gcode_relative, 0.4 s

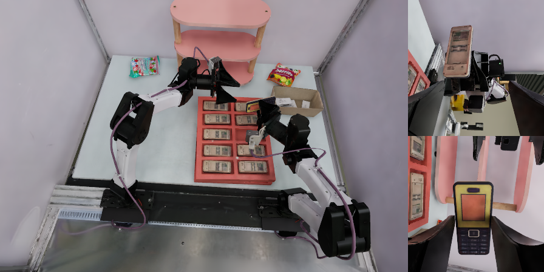R 321 -181 223, 70 69 -17, 14 10 98, 49. L 368 -82 256, 1 -100 -1, 0 -1 100, 86. Camera -199 10 946, 47 1 -88, 6 -100 2

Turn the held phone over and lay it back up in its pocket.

T1 G91 G1 X-0.4 Y-1.2 Z1.6 A0.6 B-0.6 C-0.5 S4.8
T2 G91 G1 X-21.4 Y-19.5 Z-0.1 A0.0 B0.0 C-3.0 S86.1
